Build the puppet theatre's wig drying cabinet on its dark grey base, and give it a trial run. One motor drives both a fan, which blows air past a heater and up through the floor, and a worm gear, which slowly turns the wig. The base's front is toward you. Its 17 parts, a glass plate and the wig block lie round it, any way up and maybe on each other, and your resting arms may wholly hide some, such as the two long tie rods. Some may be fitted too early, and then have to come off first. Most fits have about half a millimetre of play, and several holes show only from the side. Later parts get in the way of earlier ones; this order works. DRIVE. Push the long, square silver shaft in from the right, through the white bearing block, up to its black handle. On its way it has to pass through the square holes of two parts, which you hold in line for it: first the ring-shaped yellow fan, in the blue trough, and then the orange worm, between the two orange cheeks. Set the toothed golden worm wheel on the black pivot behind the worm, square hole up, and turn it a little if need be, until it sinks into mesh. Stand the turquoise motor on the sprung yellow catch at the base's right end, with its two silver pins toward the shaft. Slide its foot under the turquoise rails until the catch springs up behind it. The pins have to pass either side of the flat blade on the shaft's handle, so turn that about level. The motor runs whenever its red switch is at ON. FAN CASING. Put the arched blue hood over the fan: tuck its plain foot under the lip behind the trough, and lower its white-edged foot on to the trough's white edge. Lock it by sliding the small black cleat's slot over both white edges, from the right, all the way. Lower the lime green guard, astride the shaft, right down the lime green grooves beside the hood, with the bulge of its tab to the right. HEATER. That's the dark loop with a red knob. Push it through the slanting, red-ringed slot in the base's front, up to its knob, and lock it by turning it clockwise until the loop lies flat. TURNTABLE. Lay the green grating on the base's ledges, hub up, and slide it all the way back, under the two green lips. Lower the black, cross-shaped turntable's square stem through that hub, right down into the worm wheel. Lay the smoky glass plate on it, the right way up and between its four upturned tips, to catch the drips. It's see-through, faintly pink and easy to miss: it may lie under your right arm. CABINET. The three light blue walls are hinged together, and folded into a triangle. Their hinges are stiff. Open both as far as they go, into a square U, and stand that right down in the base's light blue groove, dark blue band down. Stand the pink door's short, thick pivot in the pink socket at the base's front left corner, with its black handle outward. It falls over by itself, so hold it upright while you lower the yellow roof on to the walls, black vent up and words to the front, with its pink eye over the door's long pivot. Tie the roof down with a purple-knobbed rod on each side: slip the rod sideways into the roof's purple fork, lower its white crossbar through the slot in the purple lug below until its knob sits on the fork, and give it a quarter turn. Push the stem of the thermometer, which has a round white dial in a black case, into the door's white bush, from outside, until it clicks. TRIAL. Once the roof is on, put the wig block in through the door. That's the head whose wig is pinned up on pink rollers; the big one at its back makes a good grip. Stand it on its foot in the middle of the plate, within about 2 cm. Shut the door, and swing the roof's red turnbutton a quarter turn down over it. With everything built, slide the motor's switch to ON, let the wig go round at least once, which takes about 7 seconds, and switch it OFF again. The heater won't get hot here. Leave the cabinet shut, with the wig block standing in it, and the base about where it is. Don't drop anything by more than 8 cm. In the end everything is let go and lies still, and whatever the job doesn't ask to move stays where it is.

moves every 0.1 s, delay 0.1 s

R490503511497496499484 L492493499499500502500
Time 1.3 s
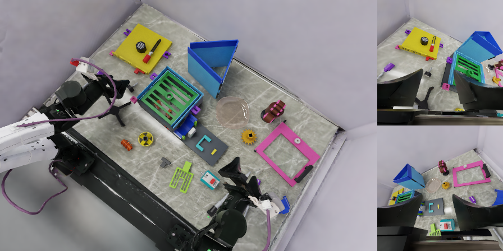C575 R550662255560522577565542437086 L438680341548523584585467460086

R480507521493492499484 L483486499499500504500
R472509530490489498488 L476478498499500505500
R470506534489488496500 L474469499500501506500
R473497534490489494500 L476468498500502507500
R475491533492490492500 L481475496498503507500
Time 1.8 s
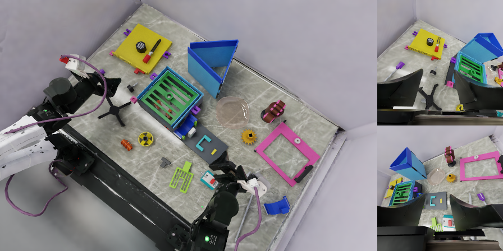C575 R540670264549533581572536441070 L430675341545526586588470463086

R475489534493490492500 L484483494497504507500
R475493534492489493500 L487486494497504507500
R474496534491489493500 L492489495498504505500
R473496534491489493500 L497489497500504503500
R472496534491488493500 L501490498501503501500
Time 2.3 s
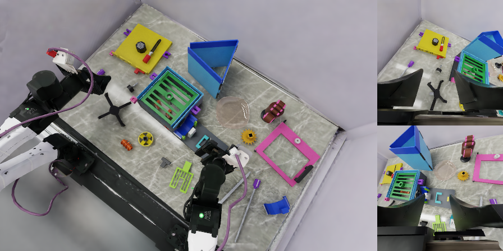C575 R529673277536543583583526450070 L423671340543532584590475464086

R472496535491488493500 L502489499502503500500
R472497535491488493500 L502487501503502499500
R471498535491487494500 L503486501503502499500
R469499534491487494500 L502486502503501499500
R468499534490486494500 L501488501
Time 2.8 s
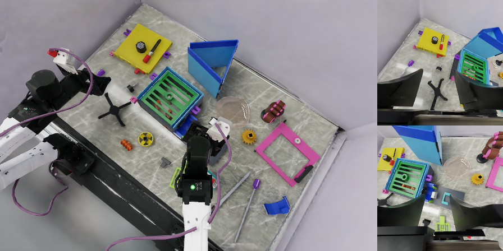C575 R518676290525553581591516461070 L423670340544533583589476462086

R466499534490485495500 L500494501
R465500534490485495500
R465502533490484495500
R465503531489484495500
R465504531489484495500
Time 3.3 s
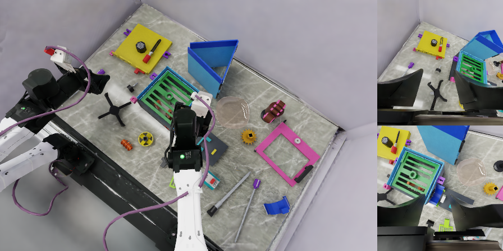C575 R506679304514563576597509475070 L423668340545531584589476461086

R465504531488484496500
R465504529489484496500
R475502517491488496500
R477502512492489496500
R480501509492490496500
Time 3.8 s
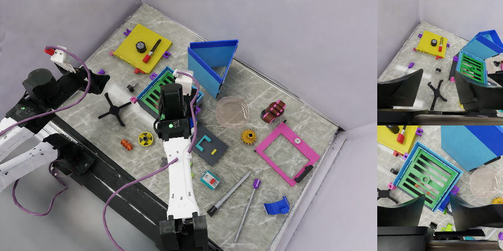C575 R495683316504572569599504490070 L423668340545531584589476461086

R480498515494490497500
R480499513494490497500
R483501507495492498500
R486499505495493498500
R487497504497494498500
